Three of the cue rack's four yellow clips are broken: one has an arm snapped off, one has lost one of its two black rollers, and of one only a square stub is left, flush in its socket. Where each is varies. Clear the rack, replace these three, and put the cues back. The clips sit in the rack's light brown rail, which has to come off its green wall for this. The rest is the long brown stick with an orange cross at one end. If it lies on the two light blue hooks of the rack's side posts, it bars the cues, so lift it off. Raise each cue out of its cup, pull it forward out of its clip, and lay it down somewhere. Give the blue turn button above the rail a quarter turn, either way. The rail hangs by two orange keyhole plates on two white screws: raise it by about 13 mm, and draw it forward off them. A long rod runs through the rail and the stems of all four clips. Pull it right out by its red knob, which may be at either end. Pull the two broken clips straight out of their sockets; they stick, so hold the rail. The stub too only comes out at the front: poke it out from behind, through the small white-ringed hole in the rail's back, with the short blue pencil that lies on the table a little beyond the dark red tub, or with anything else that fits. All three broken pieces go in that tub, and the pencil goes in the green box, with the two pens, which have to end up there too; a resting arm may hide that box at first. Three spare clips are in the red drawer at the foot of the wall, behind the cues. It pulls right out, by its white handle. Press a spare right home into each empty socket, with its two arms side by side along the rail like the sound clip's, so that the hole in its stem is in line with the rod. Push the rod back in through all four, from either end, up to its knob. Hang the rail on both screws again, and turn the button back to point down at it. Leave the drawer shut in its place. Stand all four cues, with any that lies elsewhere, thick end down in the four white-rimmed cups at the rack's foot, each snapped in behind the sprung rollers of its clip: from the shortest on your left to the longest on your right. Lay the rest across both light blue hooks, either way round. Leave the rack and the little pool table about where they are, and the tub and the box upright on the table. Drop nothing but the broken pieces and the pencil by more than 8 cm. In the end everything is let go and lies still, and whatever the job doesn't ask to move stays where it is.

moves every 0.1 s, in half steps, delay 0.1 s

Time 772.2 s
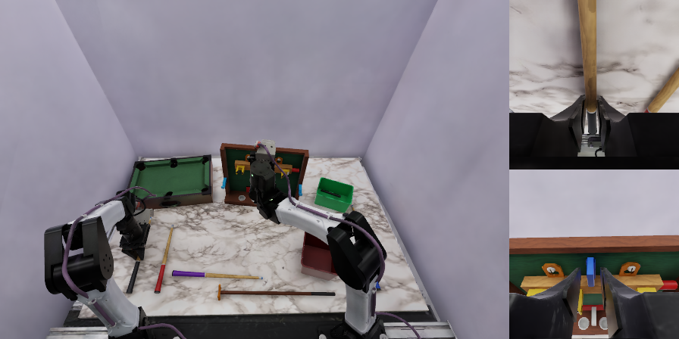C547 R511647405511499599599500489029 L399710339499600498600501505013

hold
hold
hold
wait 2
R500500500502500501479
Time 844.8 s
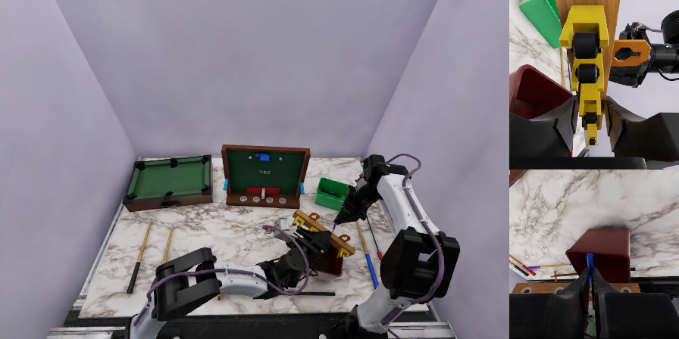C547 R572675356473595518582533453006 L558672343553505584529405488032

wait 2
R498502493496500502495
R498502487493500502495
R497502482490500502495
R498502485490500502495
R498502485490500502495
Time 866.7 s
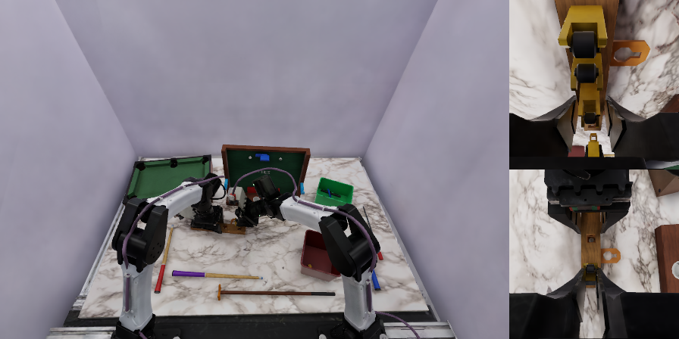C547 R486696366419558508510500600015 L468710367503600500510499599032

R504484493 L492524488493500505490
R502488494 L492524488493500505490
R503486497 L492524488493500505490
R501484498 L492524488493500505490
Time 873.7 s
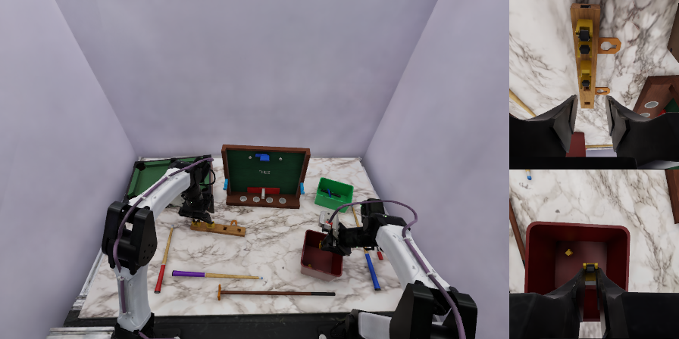C547 R558686338427564524524491597026 L460693369500600500510500599037

R493520472483502507500
R493520472483502507500
R493518475483502507500
R495510485489502506500
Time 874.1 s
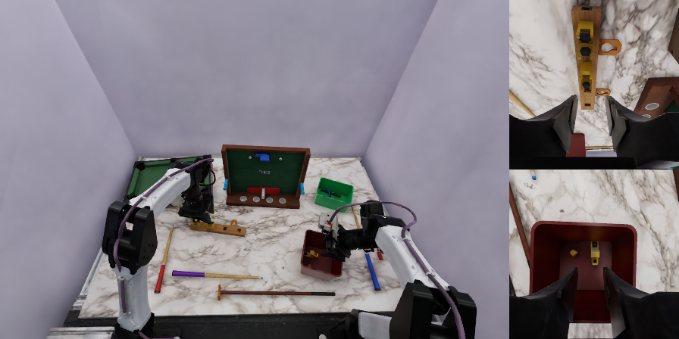C547 R558688336427565521525496597037 L460694369500600500510500599037

R497504492495500503500
hold
hold
hold
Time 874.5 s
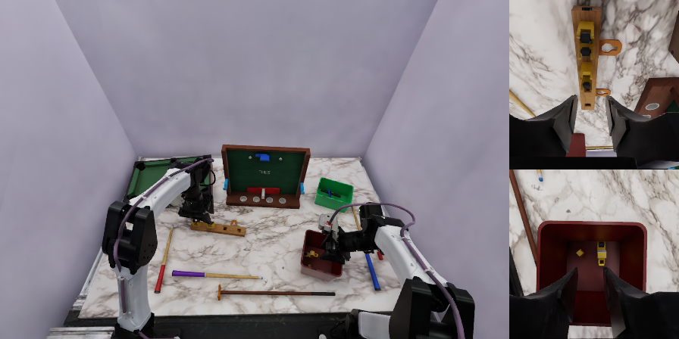C547 R557689334425564519525500597037 L460694369500600500510500599037

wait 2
R496476483492500501500 L503508508507504498500
R492454464480500504500 L505520518511510496500
R490434451475500504500 L506526524517512496500
R485418490489504506500 L506524521514510496500
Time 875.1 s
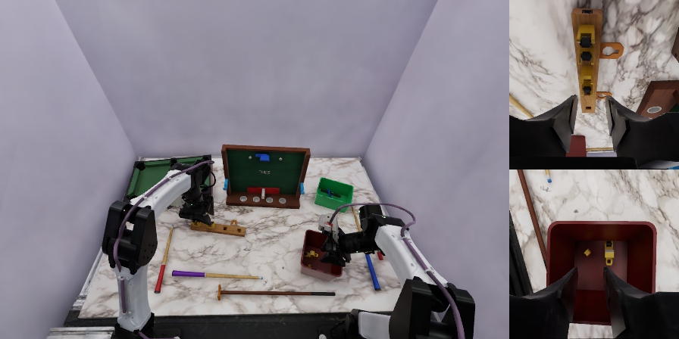C547 R557687331425564515525507597037 L460697369500600500511500599037

R480416523505506507500 L505524512510508498500
R477426544515508508500 L502518507507504498500
R466432560522508511500 L502522504
R457434574528506517500 L500524503503500500500
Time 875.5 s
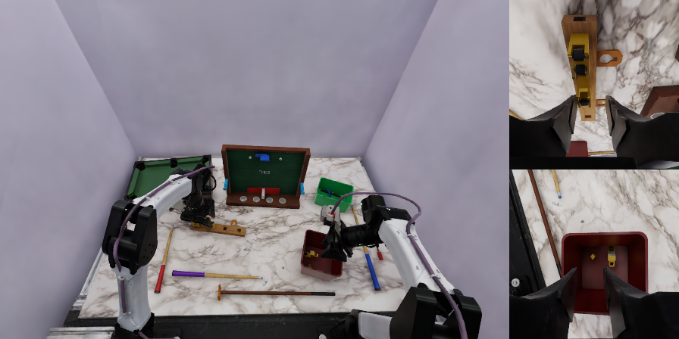C547 R554678332423562516528511596037 L460702369501600502514498599037

R454436580532506518500 L500522503
R446434589534506519508 L500512500500500500500
R439434590532508518508 L497508495497500500500
R431434594532508518506 L498502490494500500500
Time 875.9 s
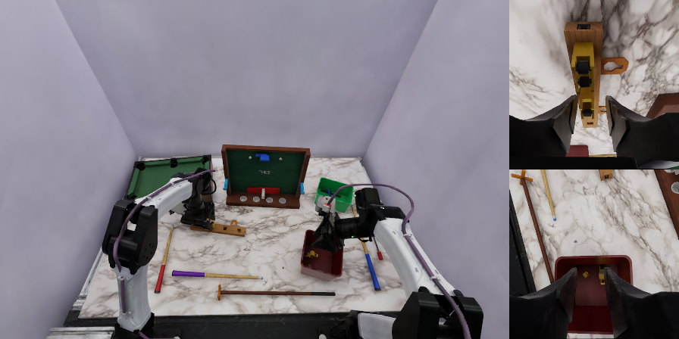C547 R547674339419554521529507595042 L460705368501600502514498599037

R448442577528508514500 L498502490
R447448576528508517506 L498502493
R442454575528508517506 L498502493
R426458579530506518500 L498500493
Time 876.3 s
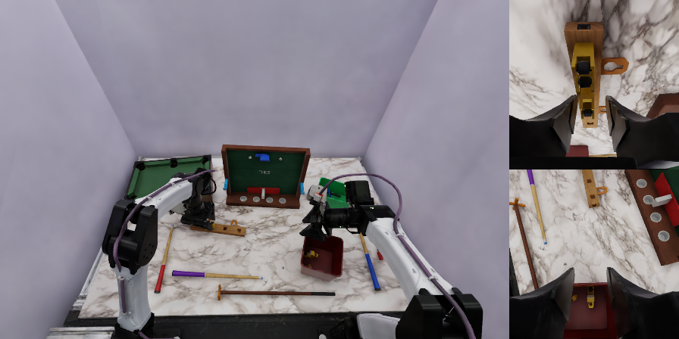C547 R539669348416547527531501595048 L460705368501600502514498599037

R439466566525506514500 L498502493
R439474572525508514505 L498502493
R438480573526510512505 L498502493
R424482577528510514500 L500502494
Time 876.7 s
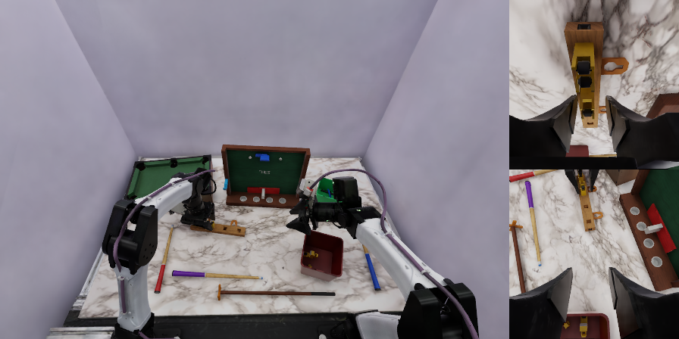C547 R529667353412538528530497595053 L460705368500600502514498599037

R436482569528510511500 L500502494
R439490566526510510500
R439500563525508508500
R426514557525504508500
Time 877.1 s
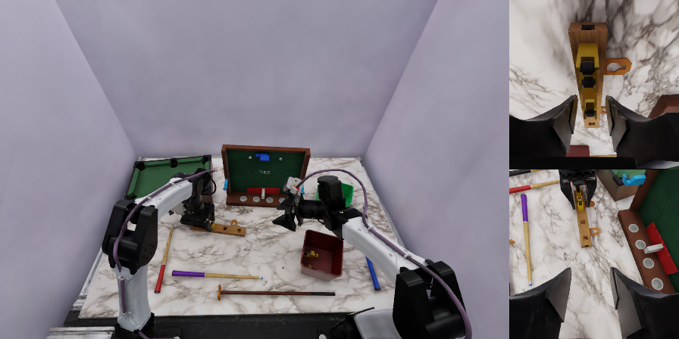C547 R518669359410532529528495596054 L459705368500600501514499599037

R442510548522506506500
R447516542519506506505
R447514542517506505505
R437526541516502503500
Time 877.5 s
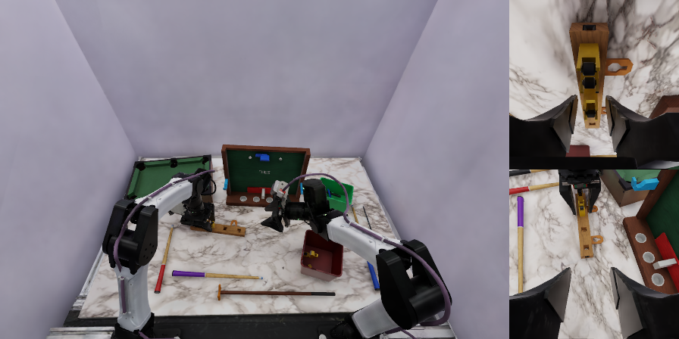C547 R509676361408530526525494597057 L459705367500600500514500599037

R446528535511504502500
R447528533511504502500
R447522536513504501500
R444522533513502501500
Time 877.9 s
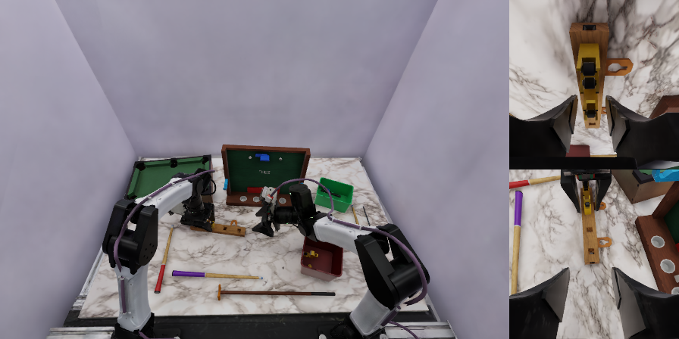C547 R501686360408533520521498598059 L459705367500600500514500599037

R440530532508500499500
R439522537510500501500
R439510542513502501500
R440506541514502502500
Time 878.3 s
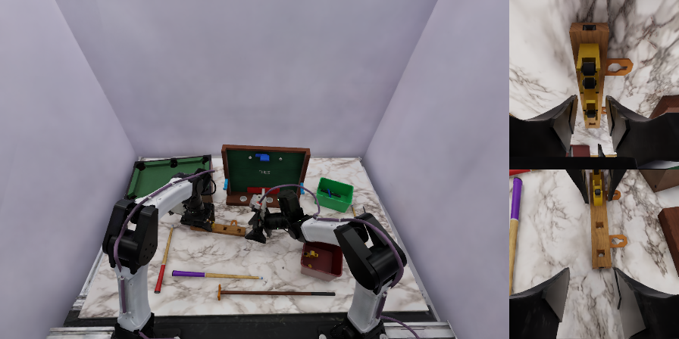C547 R495697358408537513516504599059 L459705367500600500514500599037

R442498542514504502500
R443492543516504503500
R452484546517506505500
R456480544517506505500
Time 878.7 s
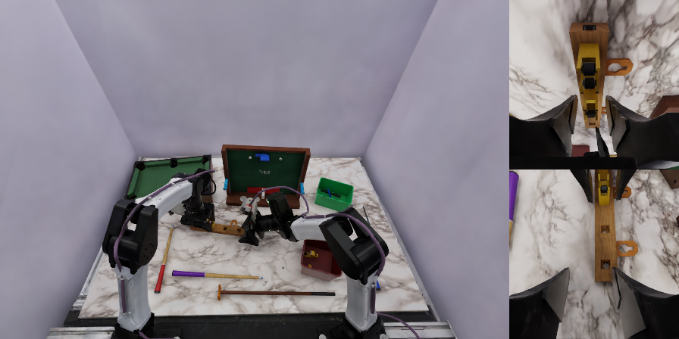C547 R488703358408539509512507599059 L459705367500600500514500599037

R460480542517508505500
R464482541516508503500
R466484539516508503500
R467486538514508502500
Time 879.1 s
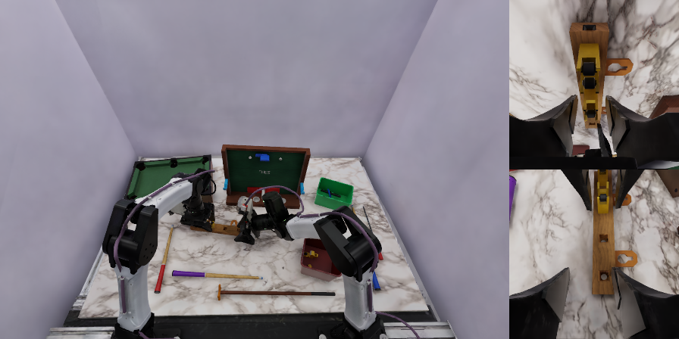C547 R485703360408539508511506599059 L459705367500600500514500599037

R468486536513510503500
R469490532513508503500
R469492529511508502500
R472492529511506502500
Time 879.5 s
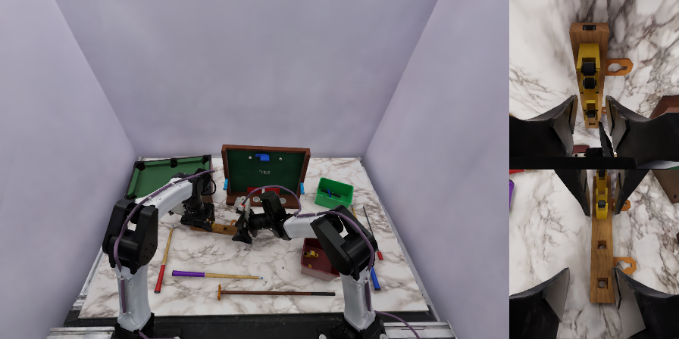C547 R482703360408538508511505599059 L459705367500600500514500599037

R476492527510508501500
R480492525510508501500
R485492524510508501500
R485492524510508501500
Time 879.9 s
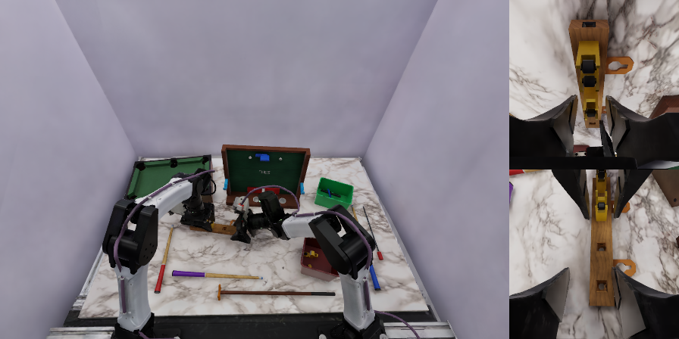C547 R481703361408537508511504599059 L459705367500600500514500599037

R485492524510508501500
R485490524510508501500
R487478523510506504500
R491472522512504505500
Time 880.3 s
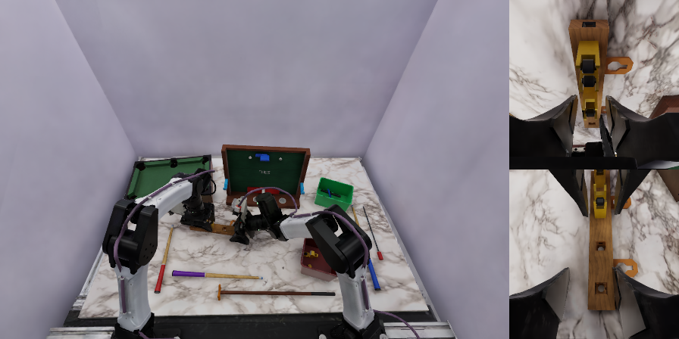C547 R480706361409540510513504599059 L459705367500600500514500599037

R495476517509502505500
R499486507506500502500
R500490503
R502490501
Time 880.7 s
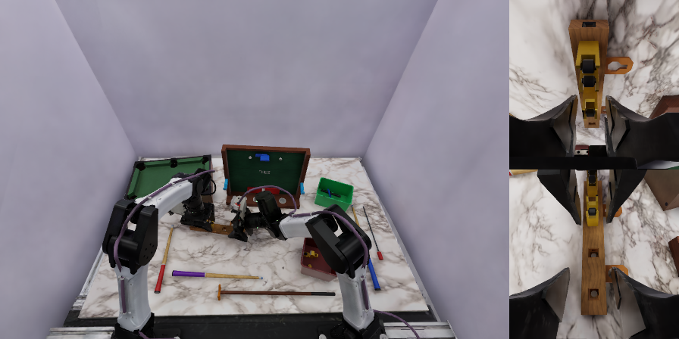C547 R479704364408538513514501599059 L459705367500600500514500599037

R502492501
R502492501
R500492500
R500492500
R501494498
R501494498
R500494497
R500494497
R500496497
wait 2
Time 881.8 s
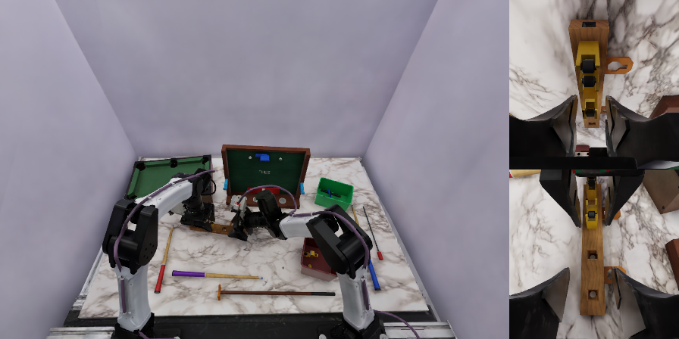C547 R479703364408537513514499599059 L459705367500600500514500599037

R501504496
R501504496
R488508505497504500500
R474512512496506499500
R474512514496506499500
R467522513496506499500
R472544505491506495500
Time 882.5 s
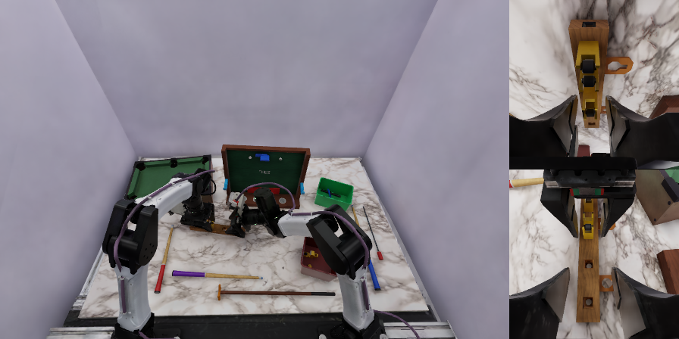C547 R476699366407534514514496599059 L459705367500600500514500599037

R476556503490506494500
R482552503490506494500
R483542504493506496500
R482538505493504496500
